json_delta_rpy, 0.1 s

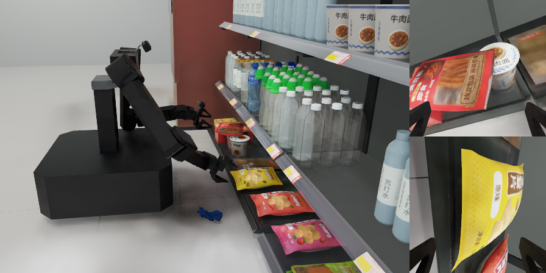R 483 -176 74, 84 8 -53, 53 7 85, 86. L 435 235 218, 92 1 -38, -12 -94 -33, 99. Camera 142 -1757 858, 12 93 -34, 99 -13 0

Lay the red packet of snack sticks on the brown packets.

{"right": {"position": {"x": -8.1, "y": -9.5, "z": 7.5}, "rotation": {"roll": 0.1, "pitch": 0.8, "yaw": 1.8}, "grip": 0.87}}
